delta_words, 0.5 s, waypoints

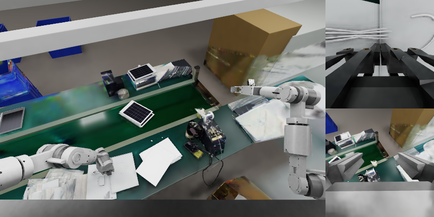R 438 614 649, -2 65 76, 100 3 -1, 74. L -369 1123 337, -11 99 0, 95 10 31, 2. Base. Camera 1162, 0 77 63, 100 0 0

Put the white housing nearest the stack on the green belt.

R right 0 L left 4 up 3 near 5 tipnear 1 close 2
